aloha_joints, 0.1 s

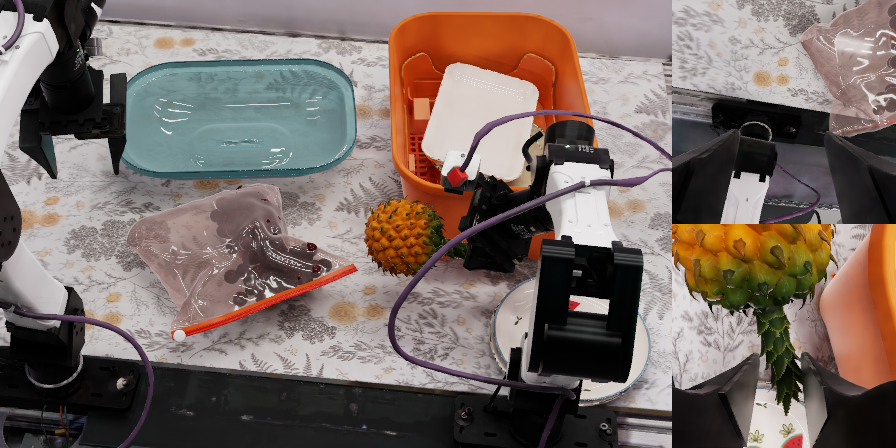R joints -2 60 41 -54 -48 -76, 194 -207 122, 21 72 -66, 98 -18 11, 36. L joints -6 74 82 -88 -3 -18, 189 286 225, 19 4 -98, 22 -98 1, 71. Camera -694 -139 1145, 66 8 -74, 12 -99 0
[-0.098, 1.286, 1.433, -1.532, -0.058, -0.309, 0.81, -0.032, 1.043, 0.708, -0.944, -0.829, -1.335, 0.41]

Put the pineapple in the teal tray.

[-0.098, 1.286, 1.433, -1.532, -0.058, -0.309, 0.79, 0.069, 0.982, 0.916, -1.186, -0.813, -1.139, 0.00]
